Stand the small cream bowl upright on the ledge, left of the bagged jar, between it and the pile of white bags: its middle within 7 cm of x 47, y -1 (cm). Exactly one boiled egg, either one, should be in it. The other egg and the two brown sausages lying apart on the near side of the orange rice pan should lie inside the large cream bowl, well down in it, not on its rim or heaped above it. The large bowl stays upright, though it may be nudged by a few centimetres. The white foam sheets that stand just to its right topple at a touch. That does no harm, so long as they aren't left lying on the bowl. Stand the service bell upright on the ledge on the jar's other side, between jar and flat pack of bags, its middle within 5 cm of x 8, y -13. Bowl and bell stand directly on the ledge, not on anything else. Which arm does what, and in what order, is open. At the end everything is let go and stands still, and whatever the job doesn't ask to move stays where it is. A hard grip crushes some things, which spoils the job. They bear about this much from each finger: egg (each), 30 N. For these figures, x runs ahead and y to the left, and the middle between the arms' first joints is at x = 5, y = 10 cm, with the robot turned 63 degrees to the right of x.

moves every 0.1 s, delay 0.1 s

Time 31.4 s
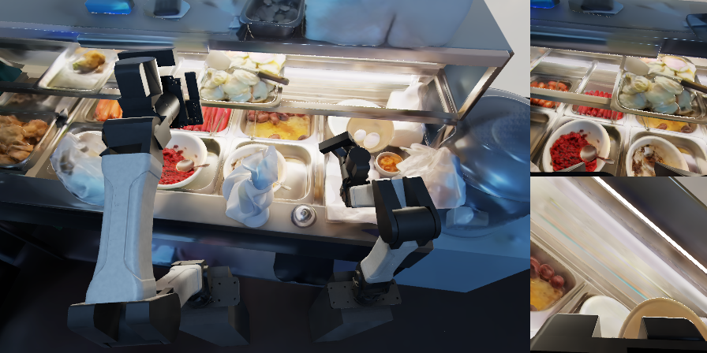C557 R564680408500497600581441499007 L451613371497541591600498504074

R488519462477498507493 L500467489510500500500
R487521460476497506493 L500469488510500500500
R487523458475497506493 L501471488509500500500
R486525455474496505493 L501473488509500500500
R490529466477497503493 L501478492507500500500
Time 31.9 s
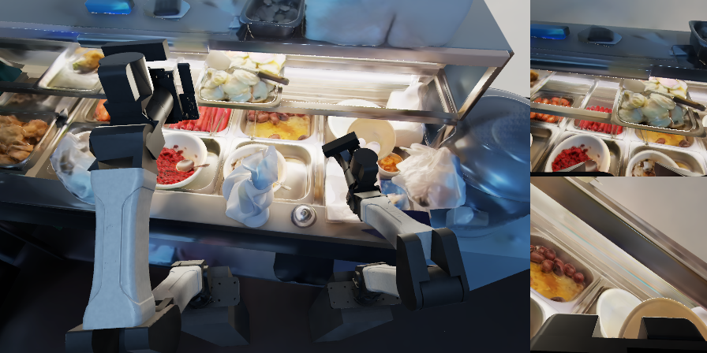C557 R560673393495511599585449510007 L451602367497531595600498504074

R488526467478496502493 L500481492506500500500
R485521466479494501493 L500481493506500500500
R481510461480491501493 L500480492506500500500
R484501470485492501493 L500482493506500500500
R483493472488491501493 L500483493505500500500
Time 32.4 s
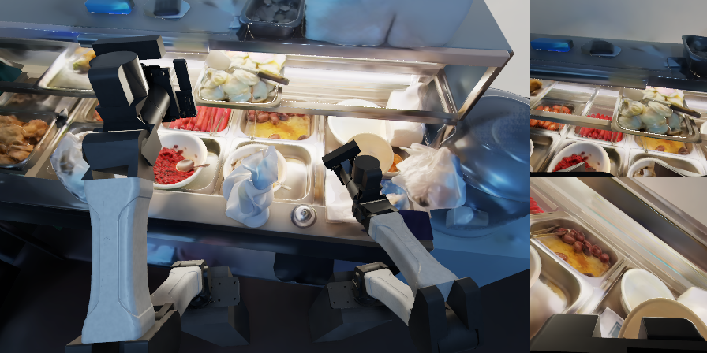C557 R556676378488529595585454524007 L451597364496525597600498504074

R480491470488490500493 L501486494504500500500
R476490464487488500493 L501487495504500500500
R481492472489490500493 L500490496503500500500
R483491472490490499493 L500491496
R482492469489490498493 L500492497
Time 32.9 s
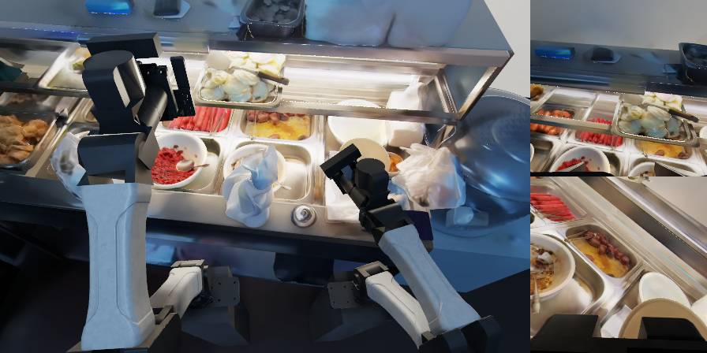C557 R549670366477535591582457538007 L451595363496523597600498504074

R478489463488488498493 L501492497
R483488471490490499493 L501493497
R486487471491491498493 L500493497
R485490468489491498493 L500494497
R480489463488488497493 L500496498
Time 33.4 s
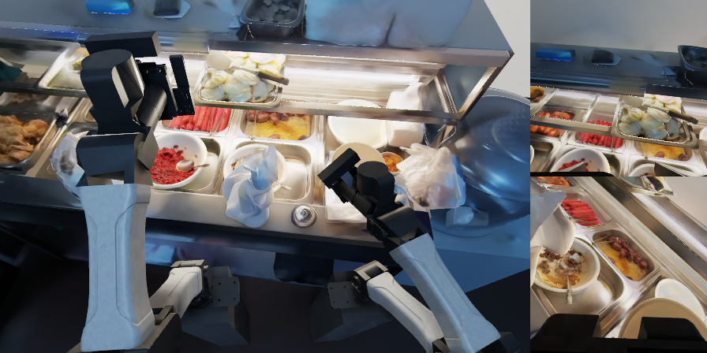C557 R543664355465541584575459552007 L451593363496521598600498504074

R487491471490492498493
R488491472491493497493
R486493470491492496493
R480491466490490495493
R489492477492495496493
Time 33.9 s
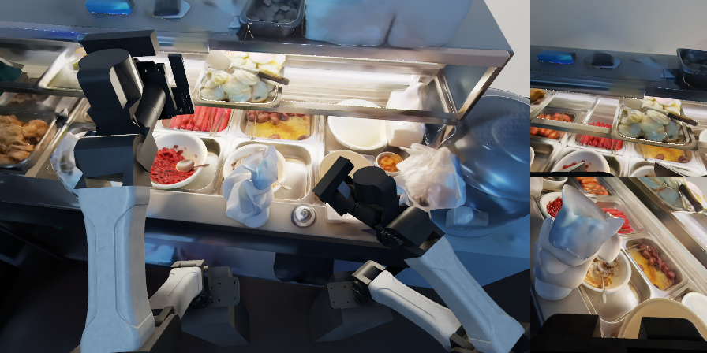C557 R533658341449547572563463568007 L451592363496520598600498504074

R490493480494495495493
R487496479494494494493
R479496474494490494493
R473494476495489495493
R472494480497490495493
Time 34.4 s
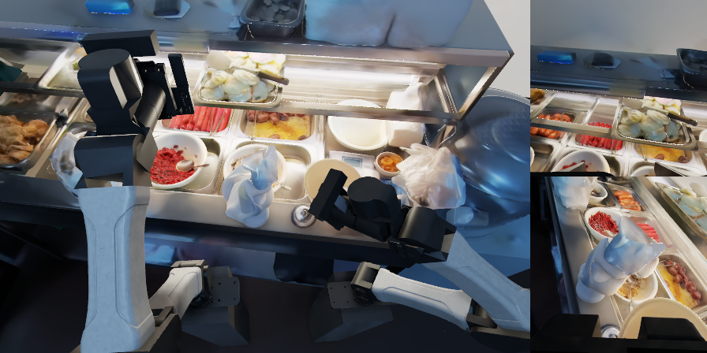C557 R525653329436549559548466581007 L451592363496520598600498504074

R473496484497491495493
R471496484498490496493
R469494483499488496493
R470493484500488497493
R466491484501488498493
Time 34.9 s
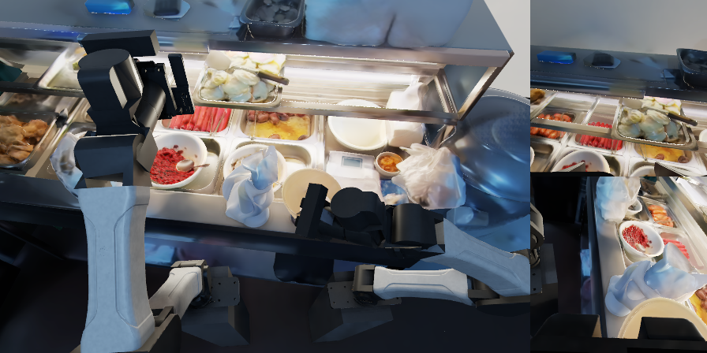C557 R514652318426551543530467590007 L451592363496520598600498504074

R461489483501486500493
R458487482502485501493
R453486483502485502493
R450486484502484502493
R447486484503484502493
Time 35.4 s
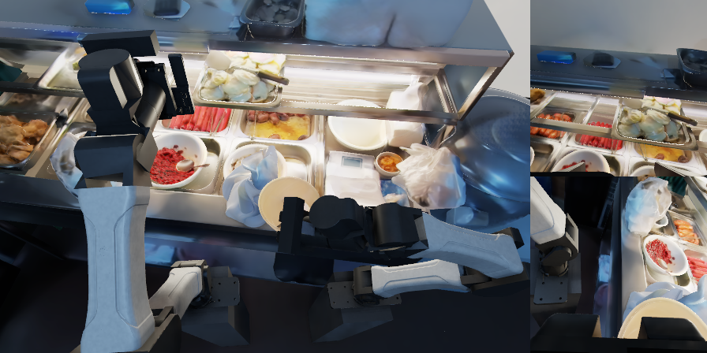C557 R502651311420553530513467593007 L451592363496520598600498504074

R459488489503488502493
R458489492503489502493
R454491495502490502493
R445492496503490501493
R454494497502492501493
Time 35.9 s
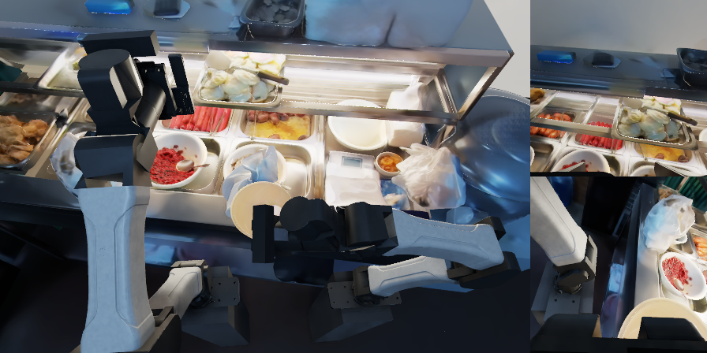C557 R488651307417553519501467594007 L451592363496521598600498504074

R454496501502494501493
R453496504502496502493
R446496507503497502493
R453498507503497501493
R454499509502498501493
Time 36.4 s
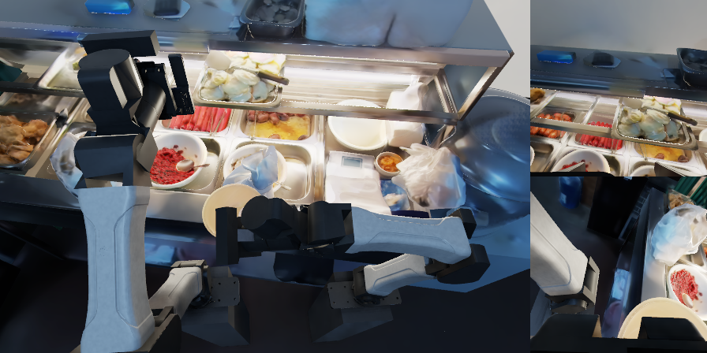C557 R473652306417554515496467594007 L451592363496521598600498504074

R452499511502499502493
R446499514502500502493
R454500513502500502493
R456504517502502501493
R457507521502504501493
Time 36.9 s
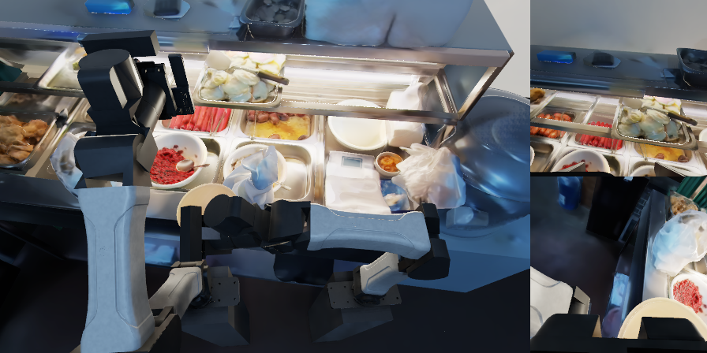C557 R459654308417554515496467594007 L451592363496521598600498504074

R451509525502506501493
R459508522502505501493
R463513525502509501493
R466516531502512501493
R463518537502516501493
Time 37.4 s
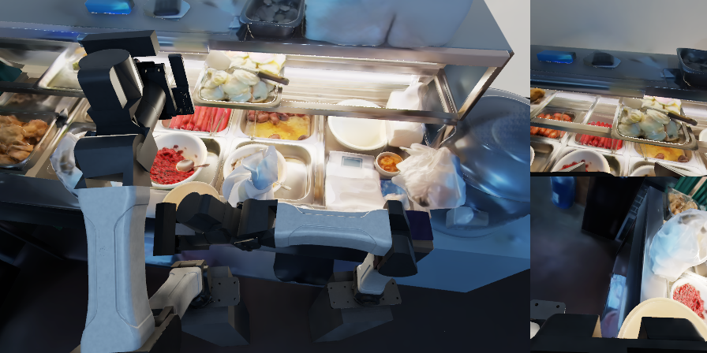C557 R446659313418555518499467594007 L451592363496521598600498504074

R469515532501514501493
R473519534501516500493
R475521536501517500493
R472524542501520500493
R477521535501517500493
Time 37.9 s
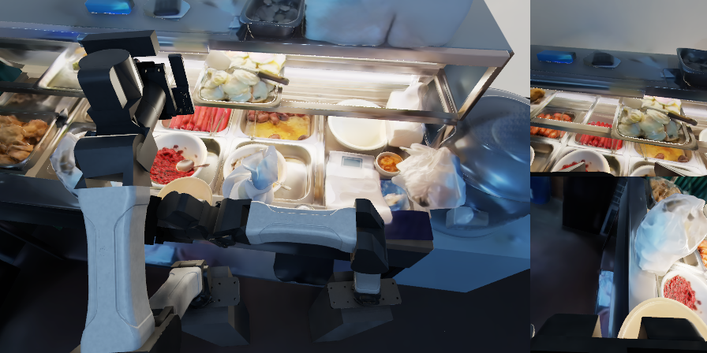C557 R437665322422555530513467593007 L451592363496521598600498504074

R479523535501517499493
R478524537501518500493
R473525541501521500493
R473531545501522500493
R475536545501523500493
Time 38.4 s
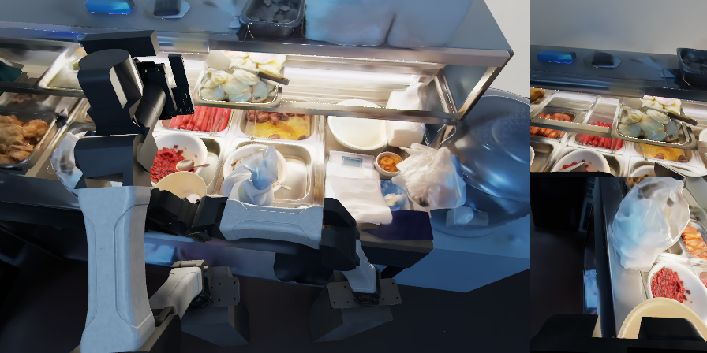C557 R428671332428554544530467589007 L451592363496521598600498504074

R480537541501521499493
R484542535501520499493
R488545530500519500493
R493541523500516499493
R496540518501513499493
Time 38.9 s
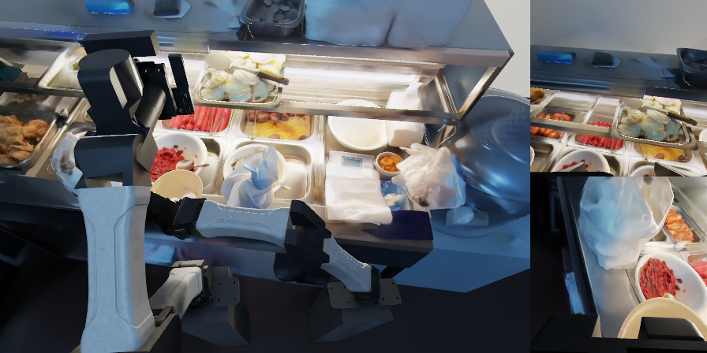C557 R420683342438553558548467582007 L451592363496521598600498504074

R499535514501511499493
R500532512502510499493
R502536510501508498493
R503538508500507495493
R504540507500505494493
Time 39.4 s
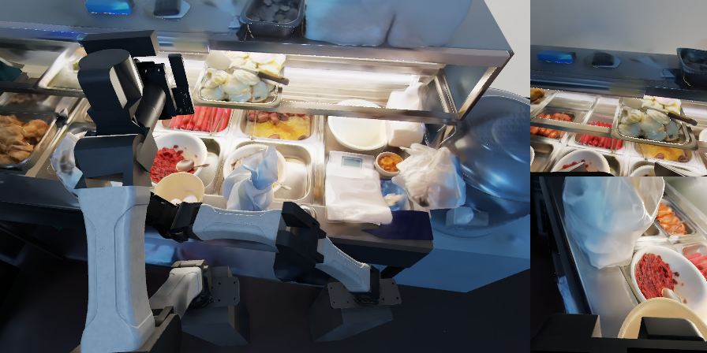C557 R419687345441551563555469577007 L451592363496521598600498504074

R504538506500505494493
R505538506500505494493
R505539506500504493493
R505539506500504493493
R504538506500504493493
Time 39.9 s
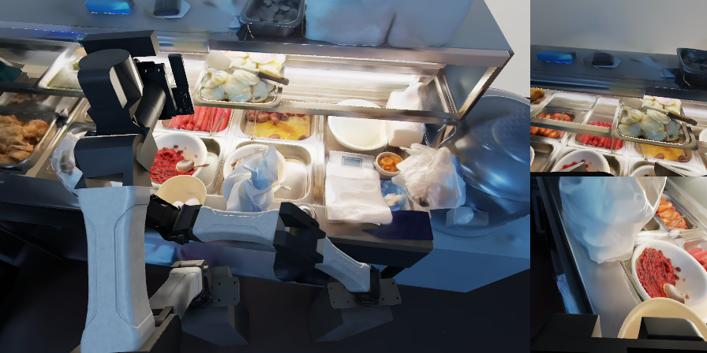C557 R420690345442552563556469577007 L451592363496521598600498504074

R505539506500504493493
R505538505500504493493
R505537505500504493493
R504534505500504493493
R504533506501504493493
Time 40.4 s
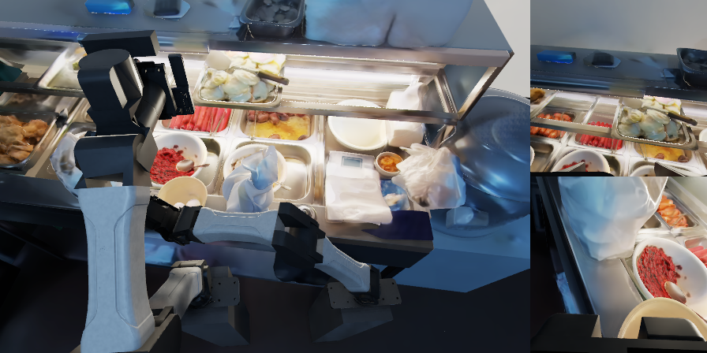C557 R420692345443552563556469577007 L451592363496521598600498504074

R504533506501504493493
R504532505500503494493
R504529504500503494493
R503520503500502496493
R503508502
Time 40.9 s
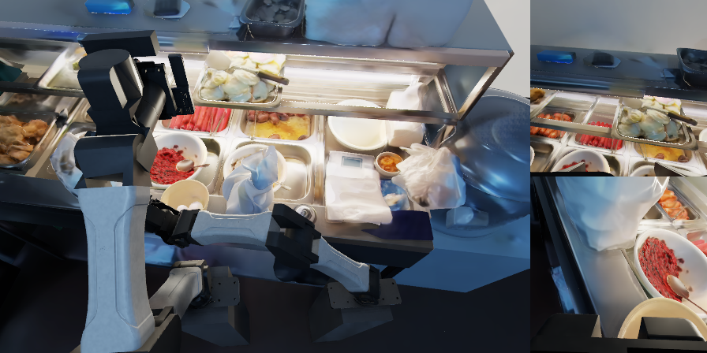C557 R420699346446554565557466575007 L451592363496521598600498504074

R502504501
R501504500
R501504500
R501504500
R501504500
R501504500
R501503500
R501503500
R501503499
R501503499
R501503499499500499522
R501503499499500499522
R501503499499499499520
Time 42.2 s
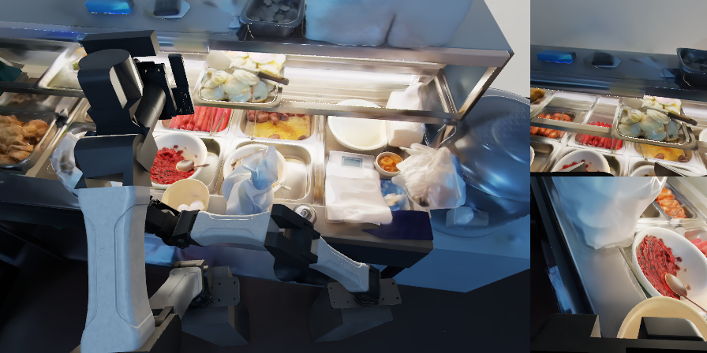C557 R421699346447553566557465574018 L451592363496521598600498504074

R501503499
R501502499
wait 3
R498494498
R498488497501498501500
R496473496503496502500
R494459494505495504500
R498449495501492505500
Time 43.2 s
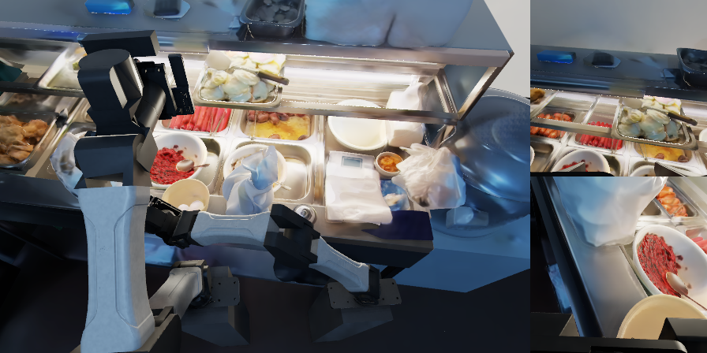C557 R421700346448554566557464574028 L451592363496521598600498504074

R502440496497490506500
R512442499489489506510
R521445504484489506510
R527452507480490506512
R529462505477490505500
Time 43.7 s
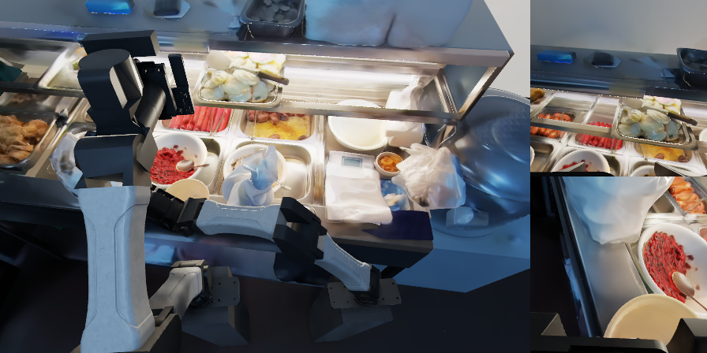C557 R425696348443562553549474583040 L451592363496521598600498504074

R528473499477490503509
R525477494478490502506
R518474490482491502500
R512472488485492501500
R507471490488493500500
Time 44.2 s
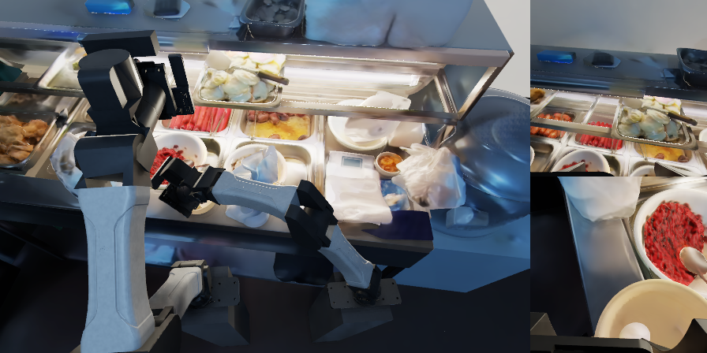C557 R435696352443576530543497590049 L451592363496521598600498504074

R505478492490495499500
R505491493492496497500
R507507493492497493500
R507513492493497491500
R504509494494497491500
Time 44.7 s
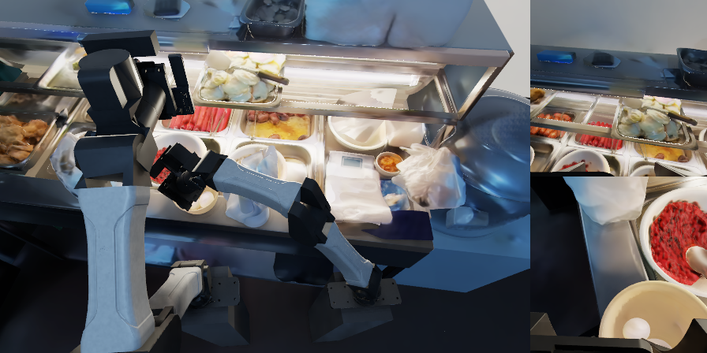C557 R436691352443579520540505592049 L451592363496521598600498504074

R504501495496498494500
R503495496498498496500
R505493496499498497500
R502492497
R501493498
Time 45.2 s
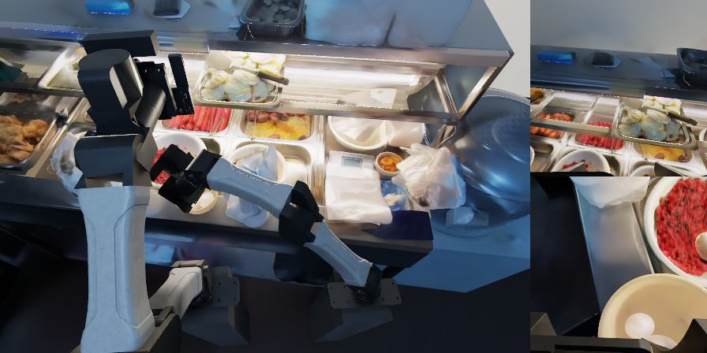C557 R437694351449584516540507592049 L451592363496521598600498504074

R501493498
R500493499
R499492499
R498492499
R499495499
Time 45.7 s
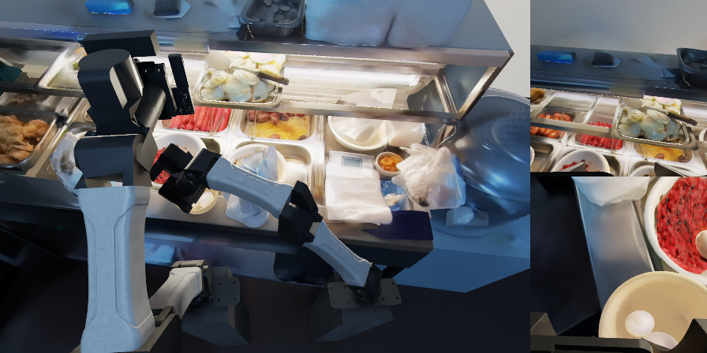C557 R437694351449585516540507592049 L451592363496521598600498504074

R500498499
hold
hold
R494493501504499504500
R488484504508498508500
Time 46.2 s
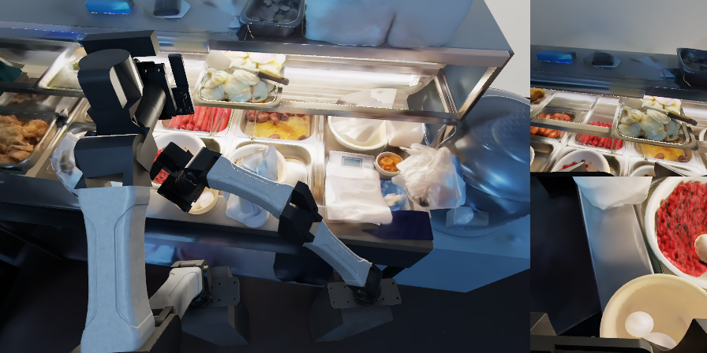C557 R437693351449584516538506592049 L451592363496521598600498504074

R487481503513495509500
R488470502519493511500
R487457499526490513491
R484446498531488516491
R484451499532488515492
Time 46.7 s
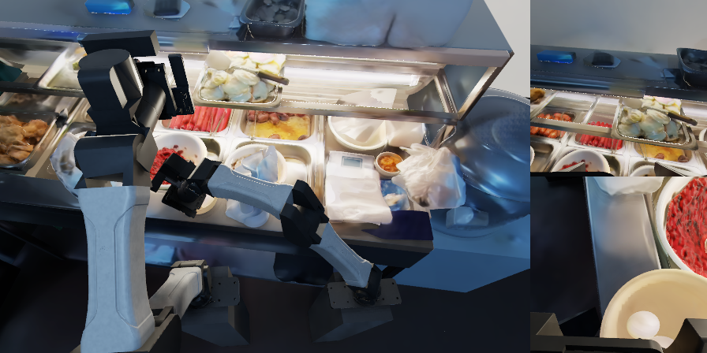C557 R438698349448584518529498596039 L451592363496521598600498504074

R487462501531488512500
R489479507525492508492
R490491510519496506500
R491493511514499505500
R492493510511500505500
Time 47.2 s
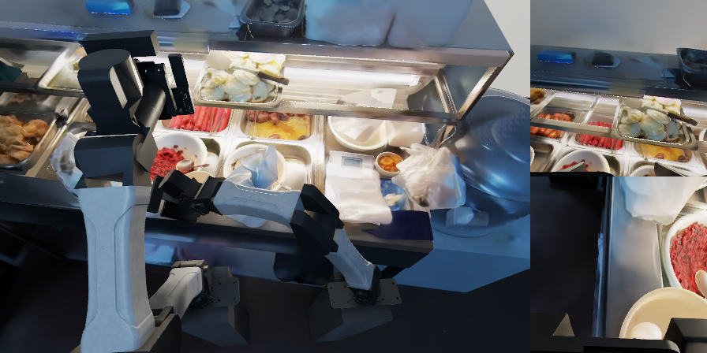C557 R436697346440575527514476596032 L451592363496521598600498504074

R492491507509501505500
R494495504507501504500
R496499503506501503500
R498502502505501502500
R498503502504501501500
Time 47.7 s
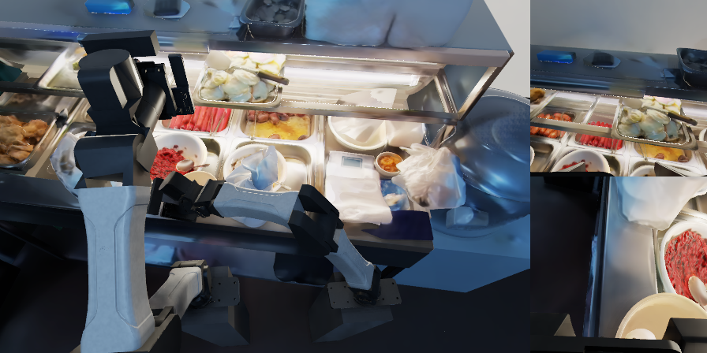C557 R435698348438573531513471595031 L451592363496521598600498504074

R498501502504501502500
R497502502504501502495
R498504502504501501495
R498503501504501501500
R498502501504501501500
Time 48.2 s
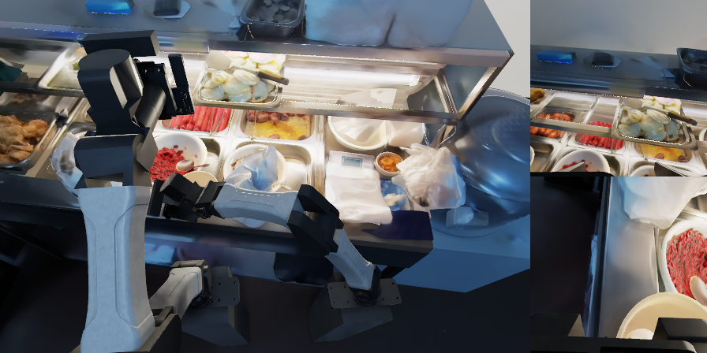C557 R435699348438572531513470595024 L451592363496521598600498504074

R498502501503501501500
R499502501503501501500
R498502501503502501500
R498502501503502501500
hold
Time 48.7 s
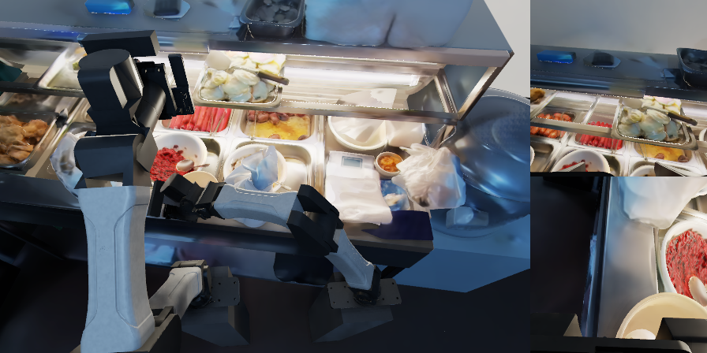C557 R435699348438572532513469594025 L451592363496521598600498504074

hold
hold
hold
hold
hold
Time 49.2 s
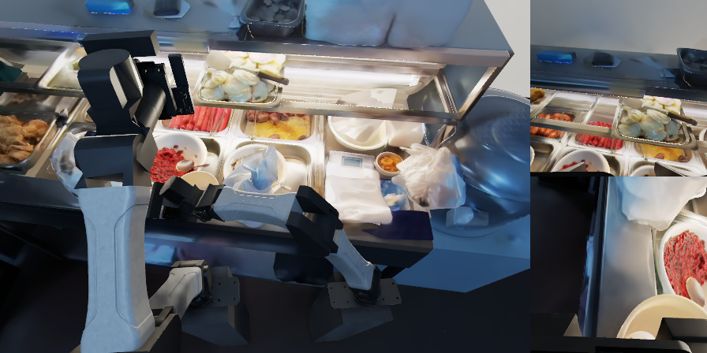C557 R434699349438571534514467593025 L451592363496521598600498504074

hold
hold
R501500499499500500474
R501500500499500500475
R501500499499500500487
R501500499499499500494
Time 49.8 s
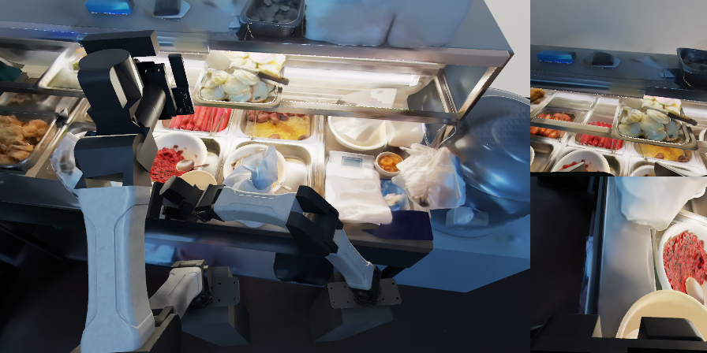C557 R434699349438571534514467593007 L451592363496521598600498504074

R501500499499499500494
R501500499499499500494
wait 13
R500497498
R499494498
R495487496500502500494
R491481494500504500494
R483482492500510500494
R473484492502515502494
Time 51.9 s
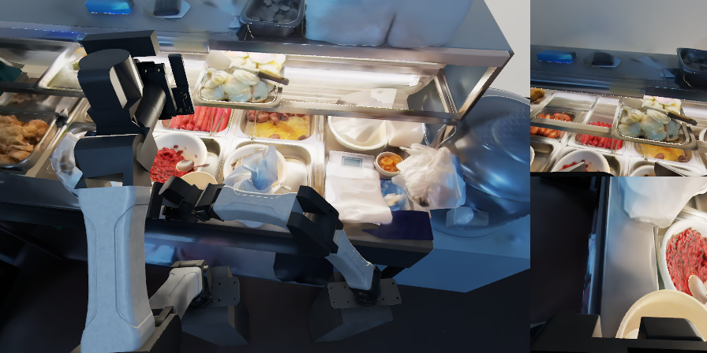C557 R435699347440573533514469594007 L451592363496521598600498504074

R473487498504515503494
R479492504505516503494
R485494511505516503494
R485491515506516504494
R487489516507514504494
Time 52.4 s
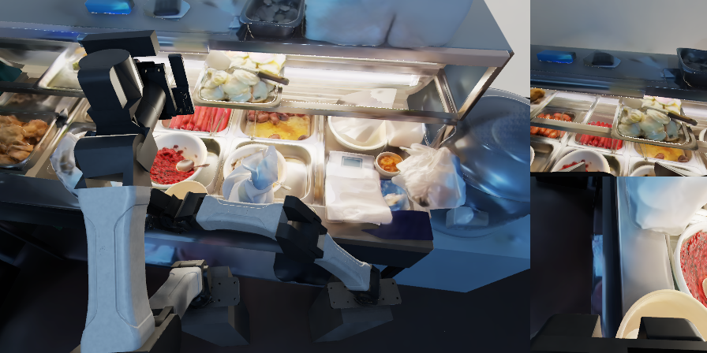C557 R426699340443574535521472594007 L451592363496521598600498504074

R492492515507512503494
R495496512506509502494
R495498511506508502494
R495500510506507502494
R496502510506506501494
